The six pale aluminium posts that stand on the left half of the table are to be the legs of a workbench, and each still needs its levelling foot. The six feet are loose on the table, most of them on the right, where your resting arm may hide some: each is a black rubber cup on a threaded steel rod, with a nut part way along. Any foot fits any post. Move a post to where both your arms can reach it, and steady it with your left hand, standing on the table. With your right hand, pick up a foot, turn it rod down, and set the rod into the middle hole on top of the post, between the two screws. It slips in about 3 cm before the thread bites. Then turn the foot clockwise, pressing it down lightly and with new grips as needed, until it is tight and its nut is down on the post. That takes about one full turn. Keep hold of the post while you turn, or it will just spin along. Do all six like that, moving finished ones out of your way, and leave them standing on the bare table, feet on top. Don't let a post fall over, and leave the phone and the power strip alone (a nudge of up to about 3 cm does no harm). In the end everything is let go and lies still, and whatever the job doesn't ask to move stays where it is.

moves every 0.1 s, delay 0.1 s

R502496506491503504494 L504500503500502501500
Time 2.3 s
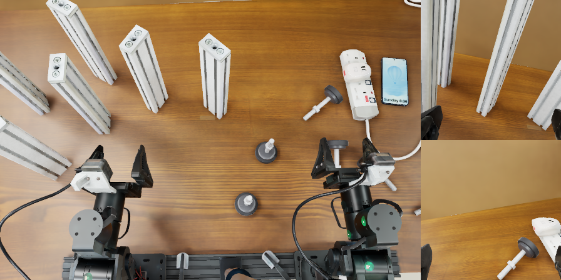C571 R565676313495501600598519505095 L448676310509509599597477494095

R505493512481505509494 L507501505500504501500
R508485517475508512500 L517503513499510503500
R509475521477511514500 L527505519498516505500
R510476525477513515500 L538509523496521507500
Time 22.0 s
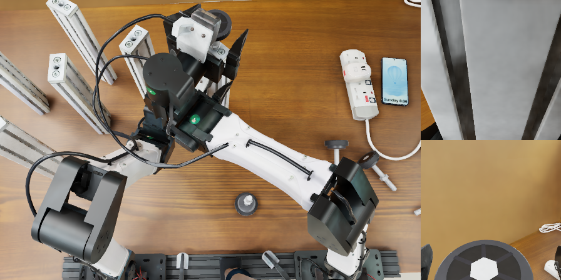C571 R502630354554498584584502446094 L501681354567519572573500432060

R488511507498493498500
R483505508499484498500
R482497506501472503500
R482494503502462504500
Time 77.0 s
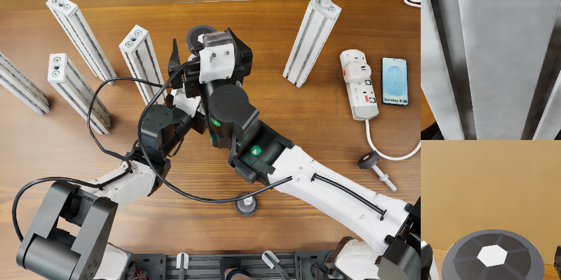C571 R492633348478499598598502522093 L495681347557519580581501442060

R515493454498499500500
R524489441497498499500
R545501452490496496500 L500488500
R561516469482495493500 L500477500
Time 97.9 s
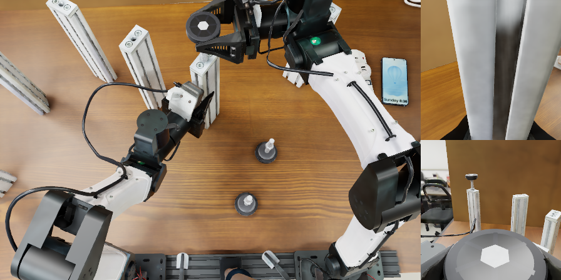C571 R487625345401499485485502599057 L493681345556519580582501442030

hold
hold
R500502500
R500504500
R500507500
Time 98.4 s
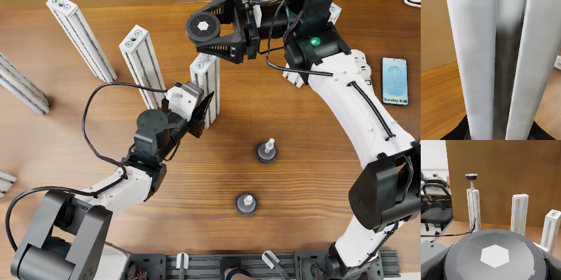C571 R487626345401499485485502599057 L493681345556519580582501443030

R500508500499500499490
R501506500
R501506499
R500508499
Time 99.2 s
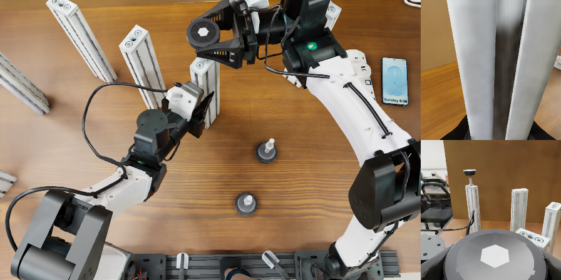C571 R487631345401499486486503599057 L493681345556519580582500442030

R501508499
R501509499
R501511499
R501513500
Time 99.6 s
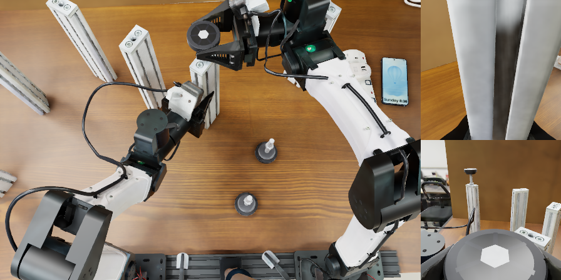C571 R487632344401499485485500599057 L493681345556519580582500443030

R501516500497500499490
R500500500500500500490
hold
hold
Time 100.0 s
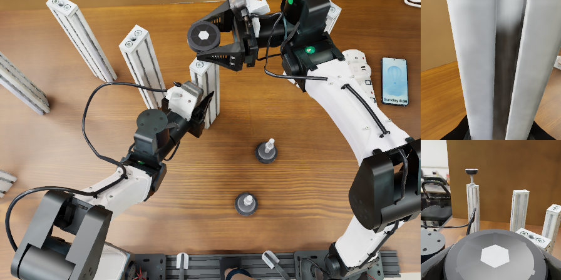C571 R487632344401498484484499599057 L493681345556519580582500443030

hold
R500503506499507500490
R500506512497514499490
R501507515497525499490
R502506517498534499490
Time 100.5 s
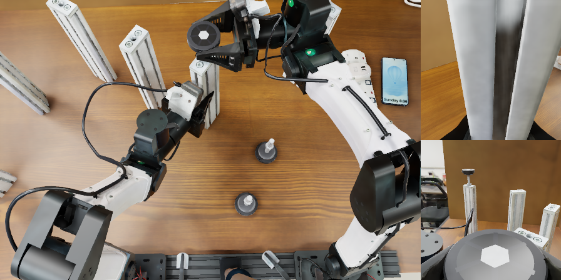C571 R487632345400498493493500600057 L493681345556519580582500443030

R505506518498541500490
R507506519498544500490
R510506519498546500490
R512506519498548499490
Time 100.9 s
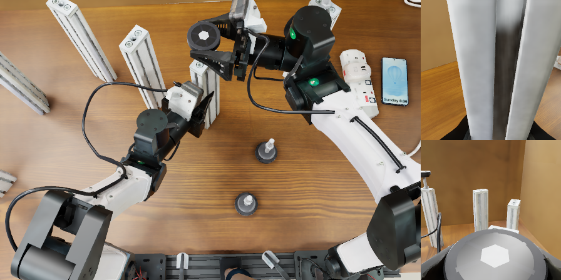C571 R488632347405498531531500595057 L493681345556519580582500442030

R515506518498548499490
R517506516498549499490
R519506514498549499490
R521506512498549499490
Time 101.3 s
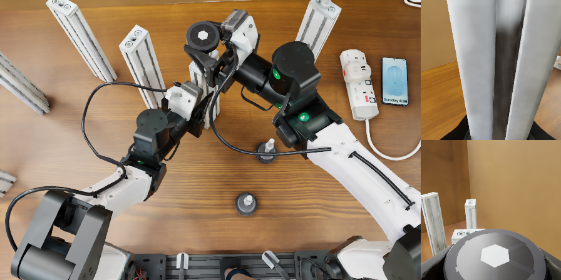C571 R489632348427498569569500573057 L493681345556519580582500443030

R523506509498549499490
R524506507498548499490
R524506504498548499490
R522506503498547500490 L498500501
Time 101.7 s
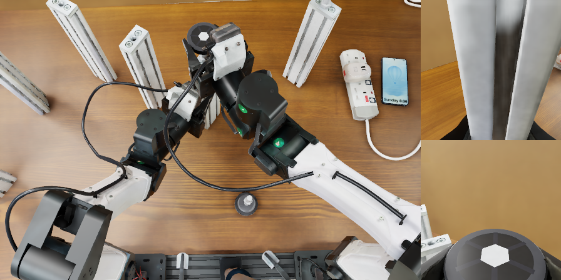C571 R491632349463498593593500537057 L493681345558519579581501441030

R520505501499547499490 L497500501
R519505499499547499490 L497500501
R516505497499546499490 L498500501
R515505496499545499490 L498500501
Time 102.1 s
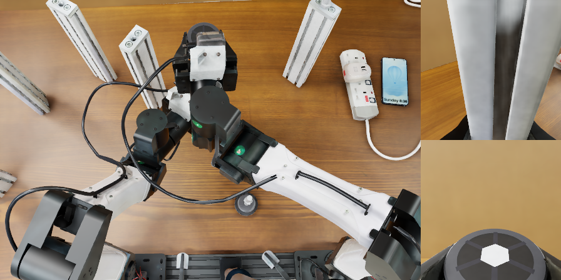C571 R493632349505498600600500495057 L493681345557519580581500442030

R511505495499540499490
R508505495498535499490
R506505496498526499490
R505504496499519500490
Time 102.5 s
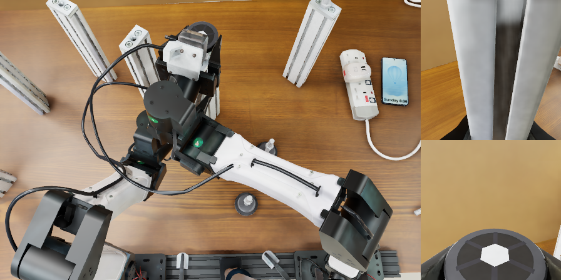C571 R494632349539498592592500461057 L493681345556519581582499443030

R504504496499512499538
R503504496499508499538
R502502497498505498522
R503497498499503498500
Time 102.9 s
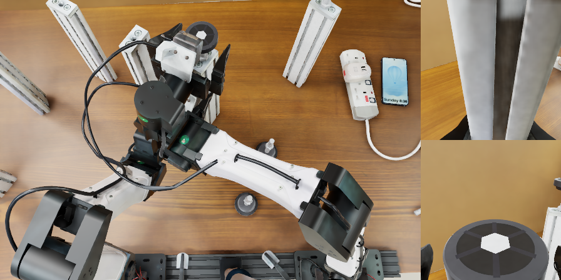C571 R494634348546498589589501454093 L493681345556519581582499443030

R503496498
R501496499
R494497502499492499500
R487496506499483499500
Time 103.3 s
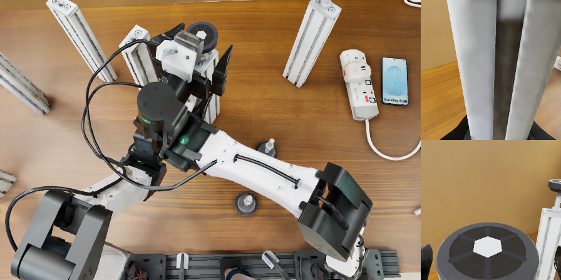C571 R494635348548498588587491452094 L493681345556519581582499443030

R485489504503471508500
R486479500505462515500
R488479497504455512500
R486484496502450510500
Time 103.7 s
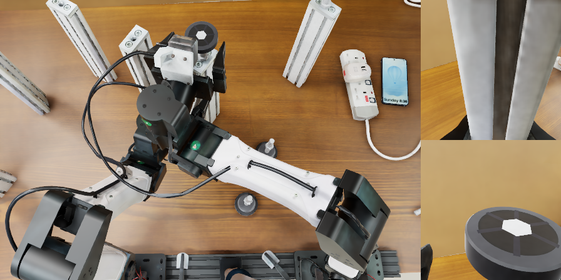C571 R490635348519500598598492481094 L493681345556519581582499443030

R486490495501447507500
R483492492501444507500
R481492487500443506500
R480492482500442506500
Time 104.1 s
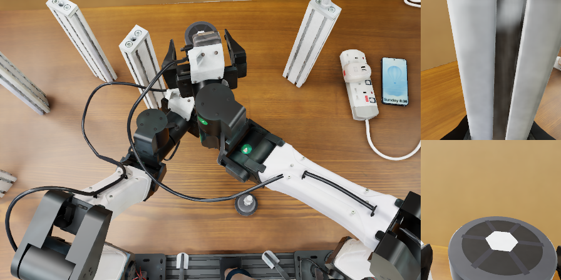C571 R490634350472502596596496528094 L493681345556519580582499443030

R481492477500442505500
R483494473500441504500
R486495470499441503500
R488496467499441503500
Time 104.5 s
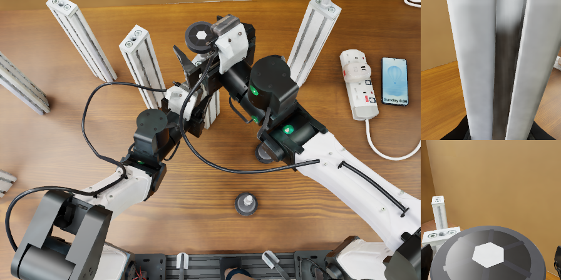C571 R489634350434501575575498566094 L493681345556519580582499443030

R490495467499441503500
R491493470499442503500
R496491472500444503500
R500490473501445502500
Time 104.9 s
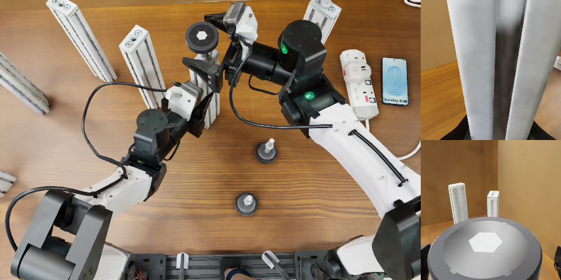C571 R487635348404501527527501596094 L493681345556519580582500443030

R503491477500451502500
R505492481501457502500
R506493483501467501500
R507493486501476501500
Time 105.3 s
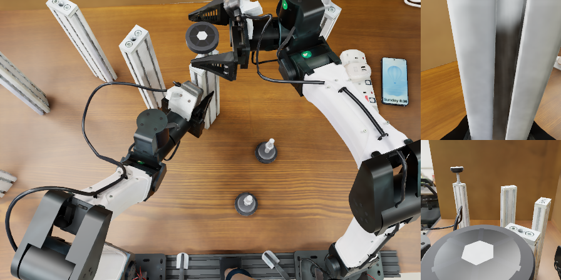C571 R485634346401500486486506599094 L493681345556519580582500443030

R507492488504485502500
R508492492504491502500
R507494495503495501500
R507496498502497501500
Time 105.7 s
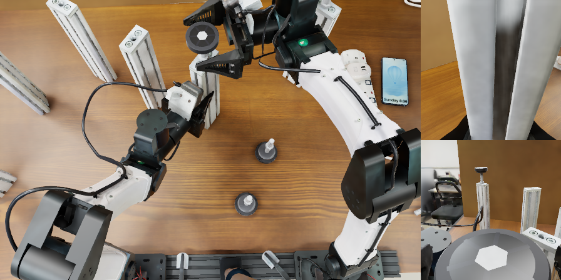C571 R485633344403499475475504597094 L493681345556519580582500443030

R506496499503498501500
R505497500
R503497500
hold
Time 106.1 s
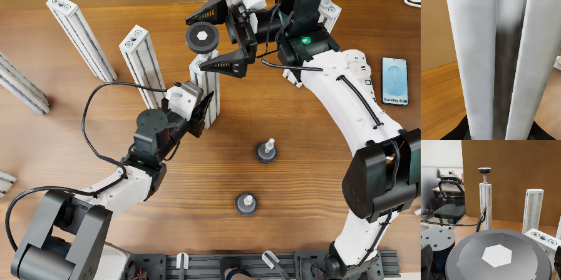C571 R486632343404499474474502596094 L493681345556519580582500443030

hold
hold
hold
R500501501499501500460
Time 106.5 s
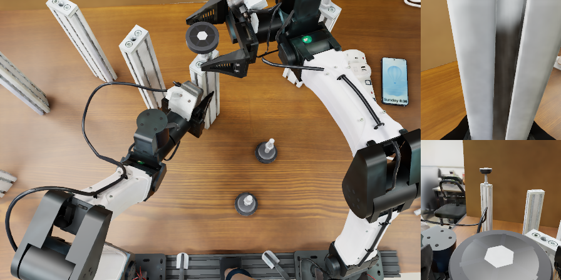C571 R487632343404499473473501596094 L493681345556519580582500443030

R500500501499500500460
R500501501499500500472
R499502500498500499488
R499502500498500499488
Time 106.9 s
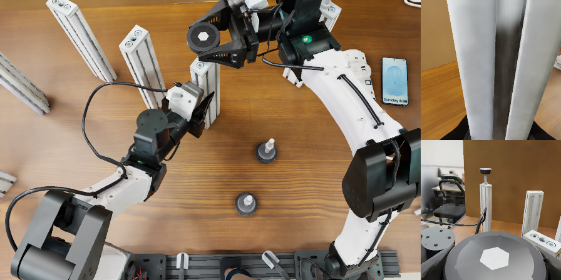C571 R487632344404498473473500596057 L493681345557519580581500442030

R499501500498501499488
R498503507499509500490
R497505514499517500490
R499506517497529499490
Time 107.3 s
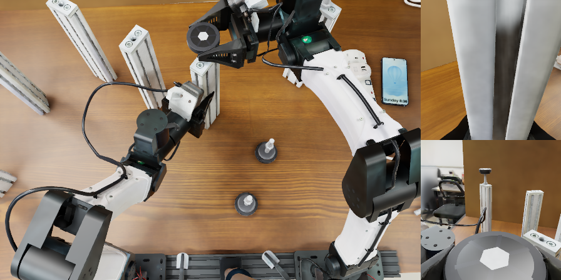C571 R487632344403498474474500597057 L493681345557519580582500442030

R500506521497540499490
R503506522497549499490
R507506524497554500490
R512506524498557500490
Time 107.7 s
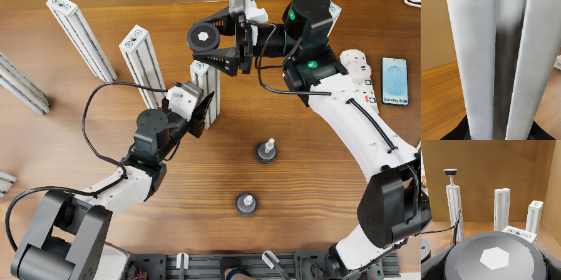C571 R487632346401498514514500599057 L493681345557519580581500442030

R515506523497558500490
R518506521497559499490
R521506519498559499490
R524506515498558499490
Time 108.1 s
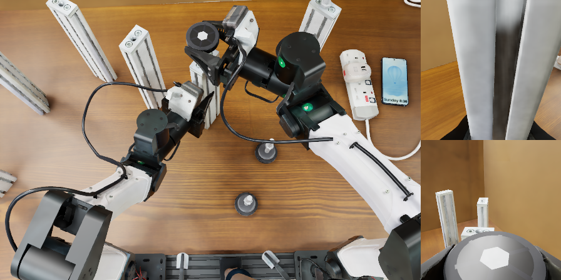C571 R488632348421499561561500579057 L493681345556519580582500443030

R527506510498558500490
R528506506498558500490
R529506502498557500490
R527506500499556500490
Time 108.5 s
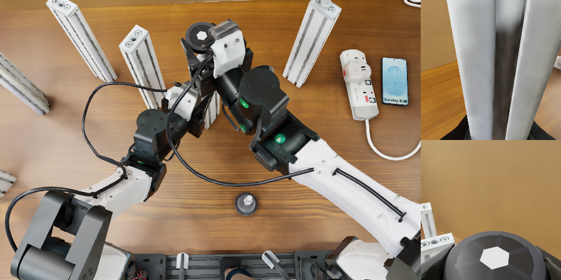C571 R490632349455499589589500545057 L493681345557519580582500442030

R524505498499555500490
R521505495499554499490
R518505493499552499490
R514505493499546500490
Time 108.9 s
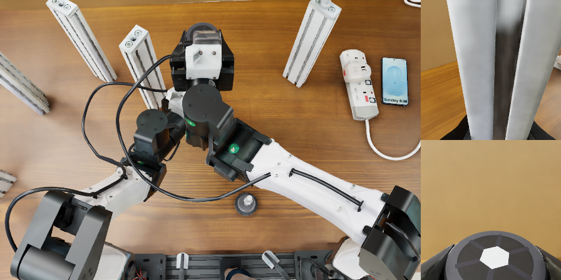C571 R492632349506498600600500494057 L493681345556519580582500442030

R510505493499540500490
R507504493499529500490
R504504494499520500490
R503504494499512500538
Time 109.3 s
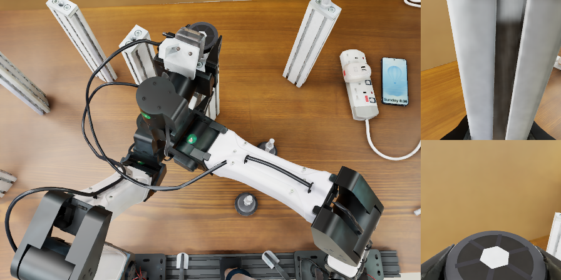C571 R494632349541498591591499459057 L493681345556519581582500443030

R501504495499507500538
R500502495499504500522
R500497495
R500494495
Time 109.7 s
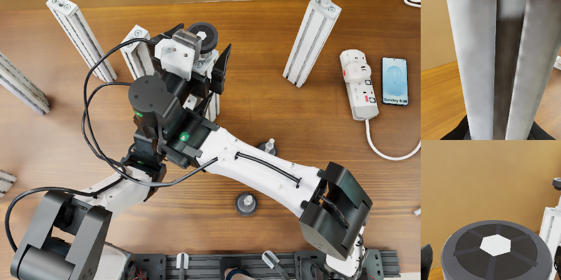C571 R494635349547499588588497453094 L493681345556519581582500443030

R500495495
R493494499501492501500
R487494503500483500500
R485495503500471499500
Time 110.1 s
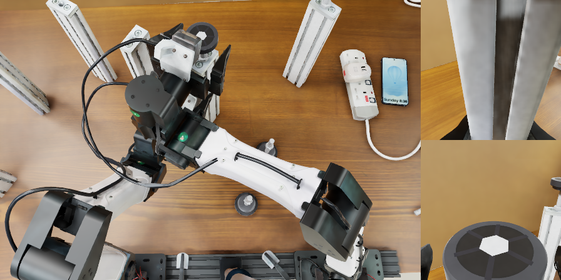C571 R493634349545499589589499455094 L493681345556519580582500443030

R486495500500462500500
R487491497501454502500
R486489495501449503500
R486493495500447502500
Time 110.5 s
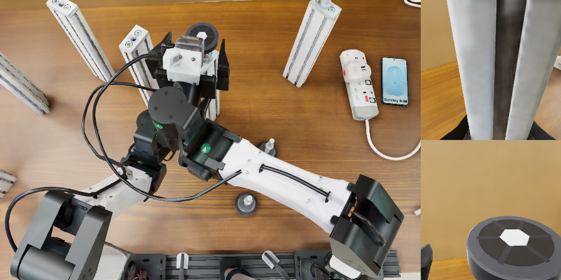C571 R490634348508500600600498492094 L493681345556519580582500443030

R482497491500445501500
R479500486500443500500
R479502482500442499500
R481502478500442499500
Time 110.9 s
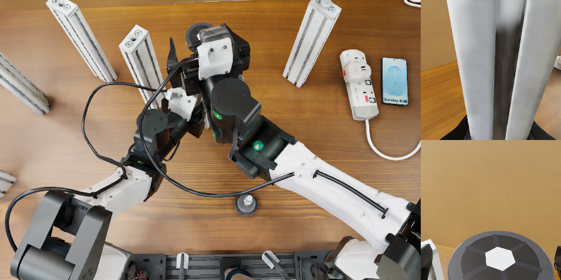C571 R490633350466500594594500534094 L493681345556519580582500443030

R483503473500441499500
R486505469499441499500
R488505466499441499500
R490505467499441499500
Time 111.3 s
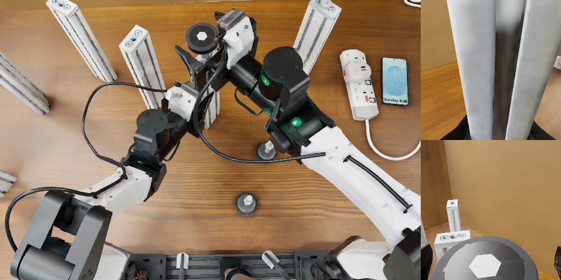C571 R489632349421499562562501579094 L493681345556519580582500443030

R491503470499442499500
R495501472500443500500
R499499472500445500500
R502500476500451500500
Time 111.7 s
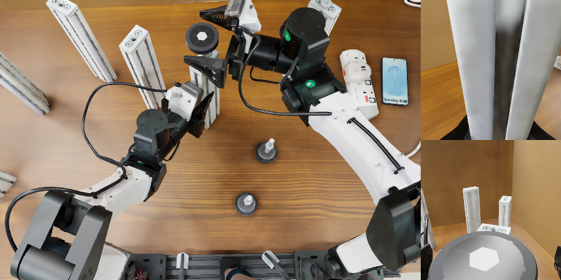C571 R486633348401499516515502599094 L493681345556519580582500443030

R504500480500457500500
R505500483500467500500
R507500487501476500500
R508499489502485501500
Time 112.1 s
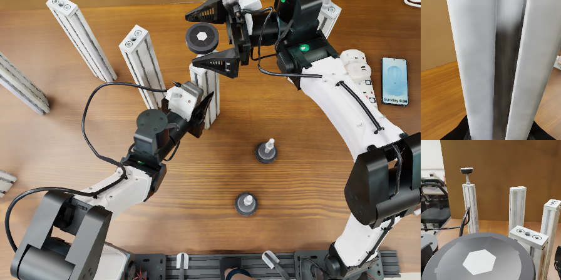C571 R485633346402499481481506598094 L493681345556519580582500443030

R507498492503491501500
R507499495502495501500
R506500497502497501500
R505501499
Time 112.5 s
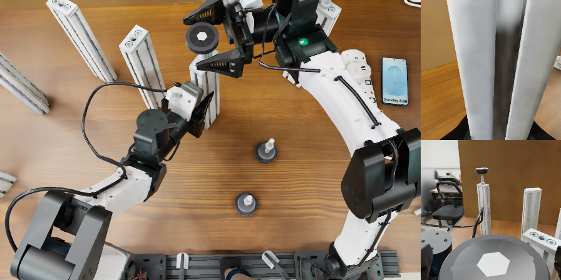C571 R485632344403498475475502597094 L493681345556519580582500443030

R505503500
R504504500
R503503500
R501503500
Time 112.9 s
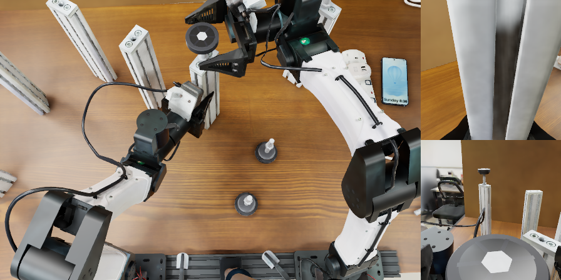C571 R486632344403498474474501597094 L493681345556519580582500443030

R500503500
R500503500
R500503500
R500503500
